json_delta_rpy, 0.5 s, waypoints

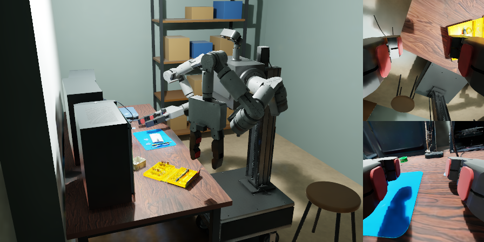R 457 -424 55, 96 21 -17, 18 -97 -16, 106. L 379 458 174, -1 -1 -100, 39 -92 1, 106. Camera 935 1680 852, -32 -88 -34, -94 34 0

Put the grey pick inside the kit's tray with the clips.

{"right": {"position": {"x": 5.0, "y": 1.2, "z": -2.9}, "rotation": {"roll": 0.2, "pitch": -0.3, "yaw": 0.0}}, "left": {"rotation": {"roll": 0.1, "pitch": 0.0, "yaw": 0.0}}}
